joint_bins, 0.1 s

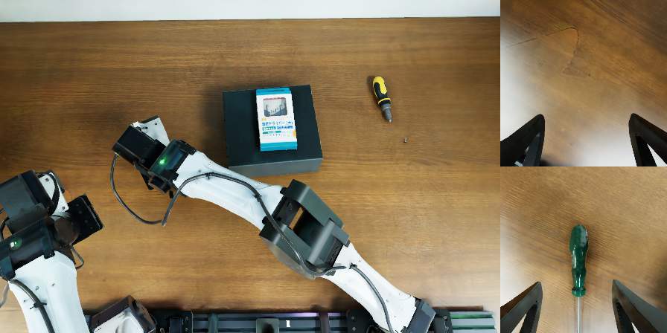R joints 58 145 123 -43 14 29, 347 226 45, 42 22 -88, 45 -89 -1, 57. L joints 31 56 42 -52 -1 -1, 193 369 141, 34 21 -92, 53 -85 0, 69. Camera 23 36 903, 34 0 -94, -1 -100 0

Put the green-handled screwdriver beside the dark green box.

128 127 126 129 128 127 139 128 128 128 128 128 128 172
